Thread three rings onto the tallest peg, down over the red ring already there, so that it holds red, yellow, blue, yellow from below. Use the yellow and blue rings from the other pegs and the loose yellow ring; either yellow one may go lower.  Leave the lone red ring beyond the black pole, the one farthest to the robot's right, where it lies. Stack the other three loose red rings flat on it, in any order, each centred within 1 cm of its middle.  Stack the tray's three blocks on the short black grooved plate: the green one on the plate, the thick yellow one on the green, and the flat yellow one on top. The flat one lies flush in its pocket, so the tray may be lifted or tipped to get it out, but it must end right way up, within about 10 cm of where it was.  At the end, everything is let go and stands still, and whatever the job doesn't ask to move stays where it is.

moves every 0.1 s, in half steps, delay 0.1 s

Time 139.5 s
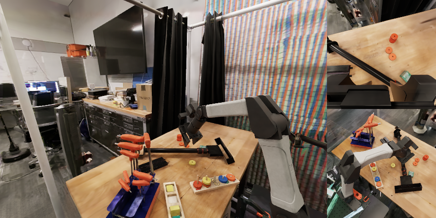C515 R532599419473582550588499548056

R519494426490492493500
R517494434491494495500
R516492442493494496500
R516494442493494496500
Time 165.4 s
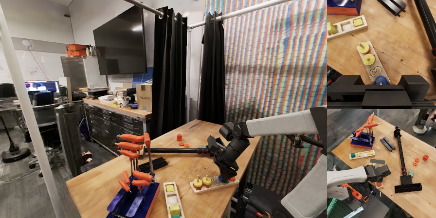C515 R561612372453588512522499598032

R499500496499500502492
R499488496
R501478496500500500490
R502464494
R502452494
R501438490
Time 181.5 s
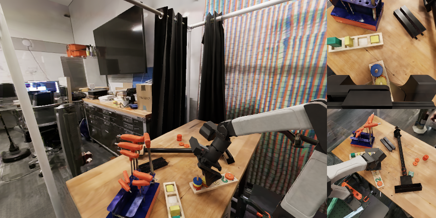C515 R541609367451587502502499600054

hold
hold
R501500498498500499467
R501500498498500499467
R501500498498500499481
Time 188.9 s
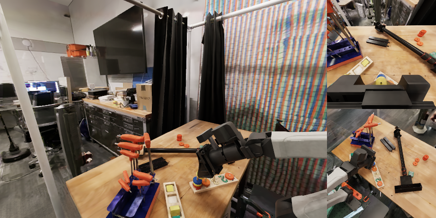C515 R533598363440563550566503575031

hold
hold
hold
hold
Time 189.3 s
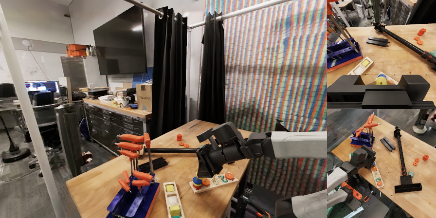C515 R533598363440563550567505574031

R499500504502498499490
R496504505
R494506507
R494510507501496496490
R496514507500496494490
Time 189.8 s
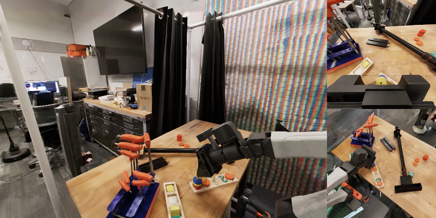C515 R532598364440562550567505574031

R496514507500498494490
R496514505500498494490
R496512505
R497508503
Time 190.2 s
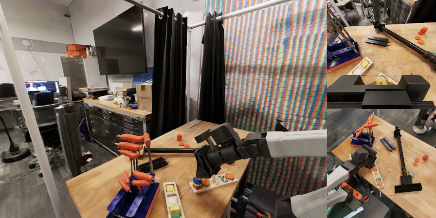C515 R531599364441564549567505574031

R499508502
R502508501
R502508501
R500508500
R502506501
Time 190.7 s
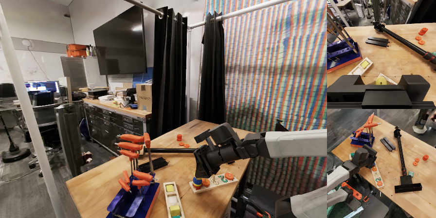C515 R531600364441564549567505574031

R502506501
hold
hold
R500502500497498495508
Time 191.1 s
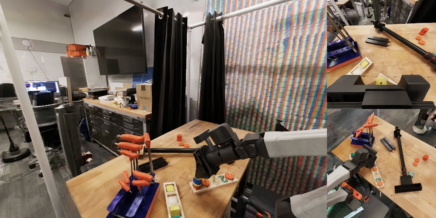C515 R531600365441564549566504575031

R500500500496498493500
R500500500495496488500
R502500499492496485508
R505502495490496483500
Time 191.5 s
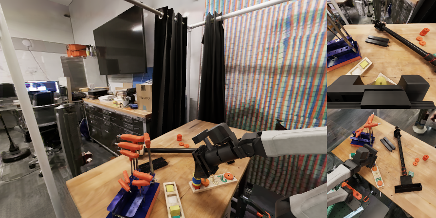C515 R530601366442566548566502576033

R507502491489496480500
R509502490489494480500
R509502490488496478500
R511504491486496477500
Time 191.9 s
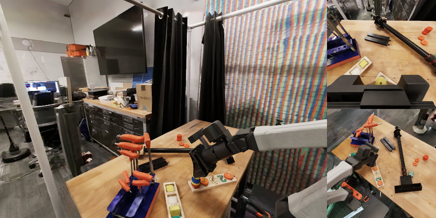C515 R529601366446571545564500577033

R512506489482498476500
R512506489482498476500
R512504487483498479500
R512506487485500481500
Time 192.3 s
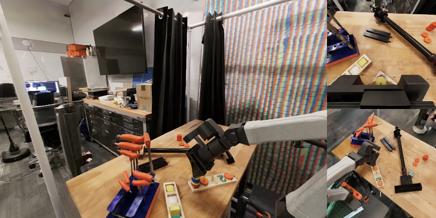C515 R529602367452578540564499577033

R512506487486500484500
R510504488488500484500
R507500490489500487500
R507494491492500492500
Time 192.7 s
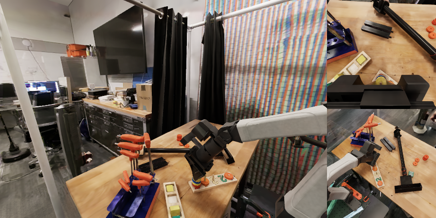C515 R530604366458583535563499577033

R507494491493500494500
R507494491495500496500
R507494491495500495500
R507494491495500495500
R507494491495500495500
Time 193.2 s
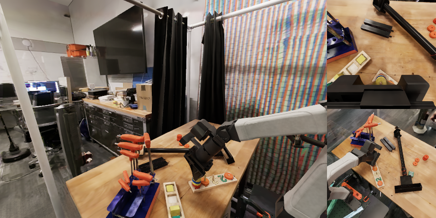C515 R530604366459584535563499577033

R504494493
R504494495
R501496496
R498496499
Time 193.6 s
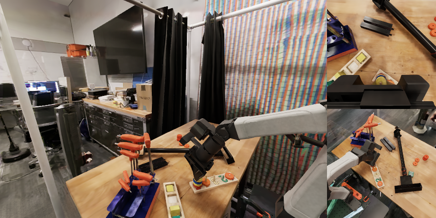C515 R531604365461586533563499577033

R496496499
R496496501
R498498501
hold
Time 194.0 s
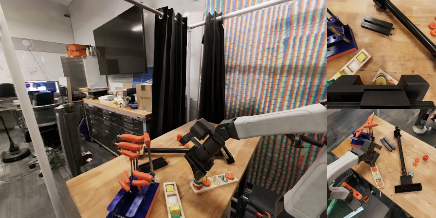C515 R531604365461586533563499578033

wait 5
R498498501501500502520
R497498503501500502520
R498498501501500502512
R499496502
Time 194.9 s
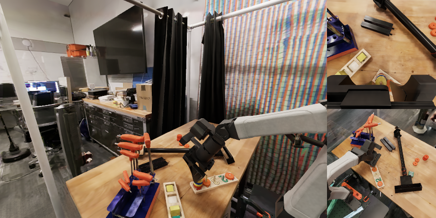C515 R531604365461586533563499578053

R499474502
R502450501500500500500
R498436491501492502500
R498436479501484502500
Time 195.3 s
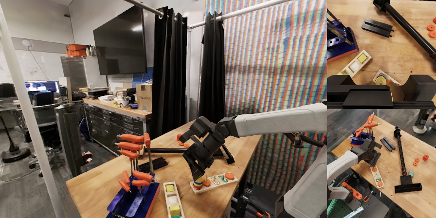C515 R529598366459585534563499578053

R497460453499468504500
R492474431499456504500
R482482418500448508500
R475486412501446511500
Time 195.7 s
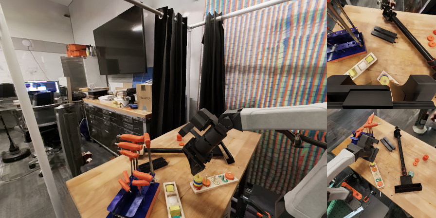C515 R527592361452583530553500585053

R472498407501446511500
R473510405500446508500
R468516408501448511500
R461512412502450515500
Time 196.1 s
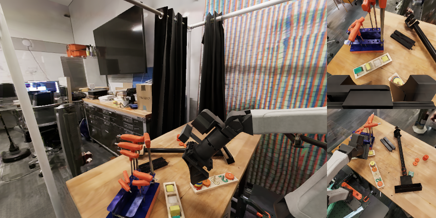C515 R522591347442580516528501596053

R468506437504462516500
R469504448504468516500
R471506454504472516500
R472508453504472514500
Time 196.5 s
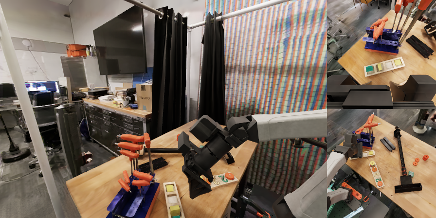C515 R518592337437578505510502600053

R478508460503476511500
R482506470503480511500
R484508475503484511500
R488512476502484509500
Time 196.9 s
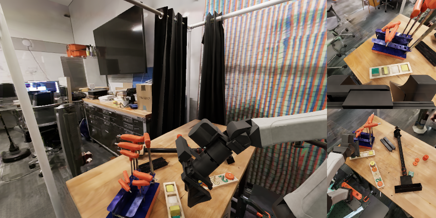C515 R515594331434575498499501600053

R488510476502484509500
R490508478502486509500
R490506483502488507500
R492508483502488507500
